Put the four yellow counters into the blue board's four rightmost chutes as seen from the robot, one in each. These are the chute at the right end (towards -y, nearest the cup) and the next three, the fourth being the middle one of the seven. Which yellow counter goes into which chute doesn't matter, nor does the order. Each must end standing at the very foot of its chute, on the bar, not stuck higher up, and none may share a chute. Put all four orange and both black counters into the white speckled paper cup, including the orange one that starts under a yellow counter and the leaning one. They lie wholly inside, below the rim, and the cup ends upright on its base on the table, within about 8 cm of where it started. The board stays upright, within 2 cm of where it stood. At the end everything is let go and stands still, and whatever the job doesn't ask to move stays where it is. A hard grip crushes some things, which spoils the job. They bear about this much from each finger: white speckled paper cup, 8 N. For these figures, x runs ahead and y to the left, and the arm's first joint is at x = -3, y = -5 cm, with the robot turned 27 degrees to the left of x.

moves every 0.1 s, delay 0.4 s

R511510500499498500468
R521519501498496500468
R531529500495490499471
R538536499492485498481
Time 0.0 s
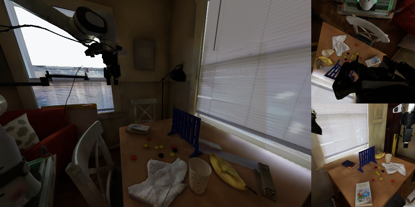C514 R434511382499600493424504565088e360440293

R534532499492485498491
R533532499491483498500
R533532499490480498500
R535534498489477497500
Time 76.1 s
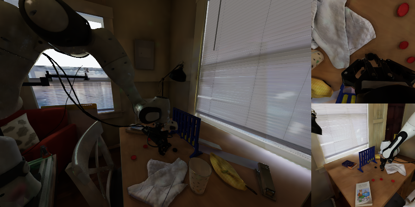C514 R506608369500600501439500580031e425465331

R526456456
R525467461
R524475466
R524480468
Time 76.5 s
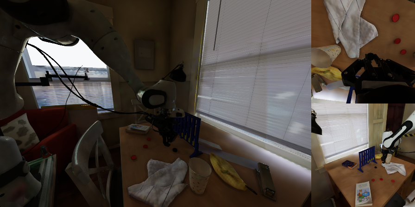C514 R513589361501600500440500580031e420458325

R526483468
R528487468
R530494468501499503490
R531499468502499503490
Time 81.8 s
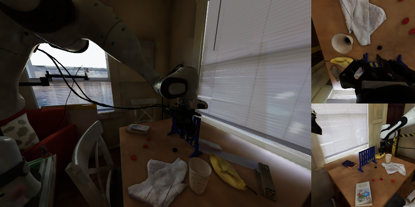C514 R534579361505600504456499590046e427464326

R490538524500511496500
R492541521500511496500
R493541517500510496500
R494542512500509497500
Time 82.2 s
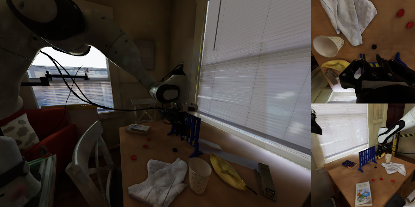C514 R531586370507600504463498593046e427466330

R496539507500507498500
R497535504500506498500
R499529503499505498500
R500522503499504498500
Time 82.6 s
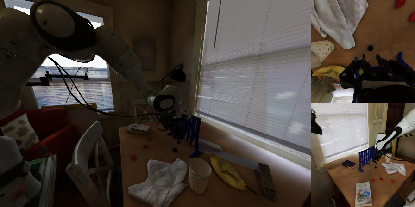C514 R529597378510599505471498596046e429471335

R500517503500503498500
R501513503500503498500
R501511502
R501511502
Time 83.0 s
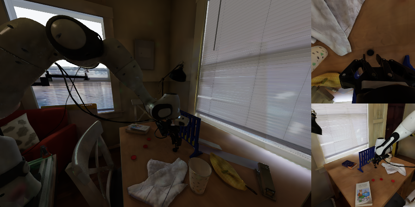C514 R527609379511599504476499597046e432477338

R501510503
R501510503
R501510503
R501508503
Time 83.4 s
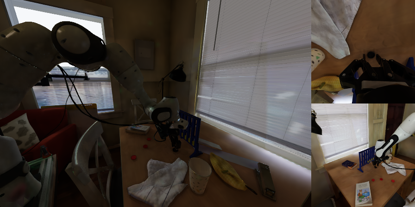C514 R527613379512599504476499597046e433479339

R501505503
R501503503
R501501503
R501501503
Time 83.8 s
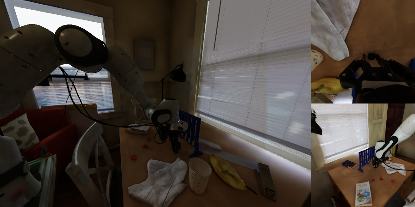C514 R527615379512599504476499597046e433480340

R500501503
hold
hold
hold
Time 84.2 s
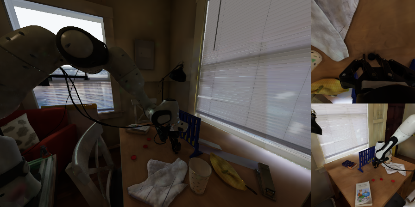C514 R528616379512599504477499597046e434481340

hold
hold
hold
hold
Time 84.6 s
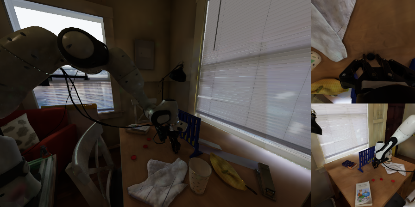C514 R528616380513599504478499598046e433481341

hold
R500500500500500501460
R500500500500500501460
R499500500500500501460
R498501499500500501468
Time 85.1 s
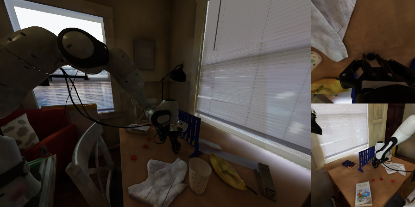C514 R528616380513599504478499598046e433481341

R498498499500500501469
R498495499500500501469
R498482498500500501469
R498469497
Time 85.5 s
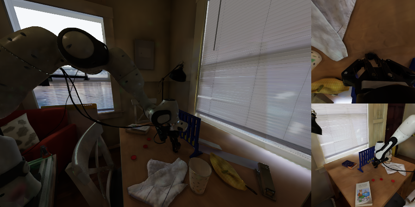C514 R528616380514599504478499598031e433481341

R500450485499500503490
R501436473499499504490
R503431457498499506490
R503433446499498506490
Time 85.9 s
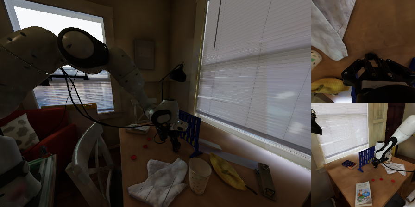C514 R529615380514599504478499598031e433480340

R503441437499498507490
R502448433499498507490
R500460439499498506490
R499468448499498506490
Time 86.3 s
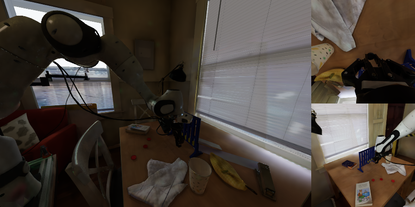C514 R532599374512599503480500598031e430474336

R499473455500497505490
R497481471500497504490
R499484470500497504490
R501486466500498505490
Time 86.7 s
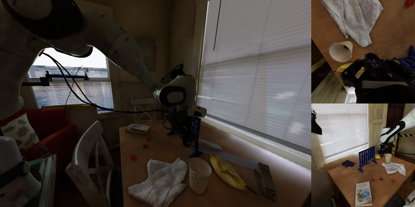C514 R537584352507600501480500598031e428466327

R504486459500498505490
R503487467501498504490
R503500471501498503490
R502511477501498503490
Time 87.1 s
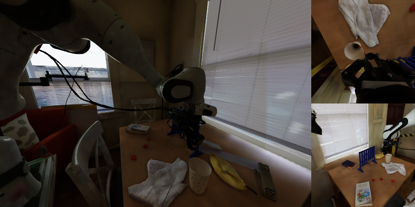C514 R538580342504600500480501598031e428465322

R501519480501498503490
R502521482501498503490
R503516486501498502490
R504514492
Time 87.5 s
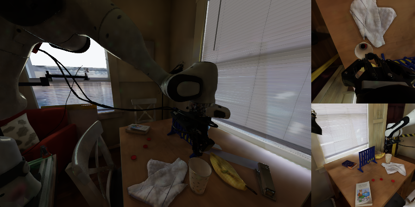C514 R540578332502600500480501598031e430465319

R504511497
R504510500
R504510500
R504510500
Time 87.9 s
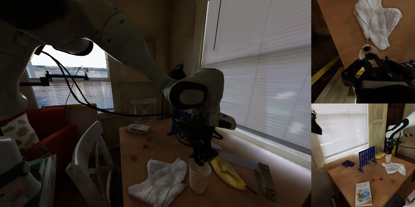C514 R540584327499600500480500598031e432467318

R503509500
R503509500
R503506500
R503504501
